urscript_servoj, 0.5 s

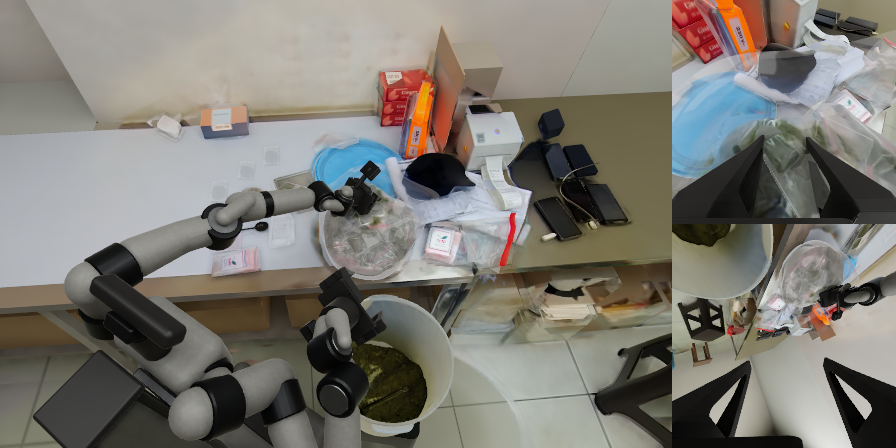R joints 41 71 125 -141 28 -40 -89, 277 -256 388, 80 -1 -61, 30 88 37, 89. L joints -78 -15 -95 -22 114 14 8, 675 -68 165, 77 -26 -59, -32 -95 1, 47. Camera -61 -409 1140, 49 32 -81, 54 -84 0
servoj([0.7209, 1.2398, 2.1854, -2.4526, 0.4900, -0.7025, -1.5521]) # right
rq_move(2) # right
servoj([-1.3685, -0.2554, -1.6590, -0.3909, 1.9837, 0.2372, 0.1363]) # left
rq_move(122) # left

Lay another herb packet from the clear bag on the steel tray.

servoj([-1.5540, -0.1201, -1.6555, -0.6237, 2.1182, 0.3118, 0.2299]) # left
rq_move(187) # left
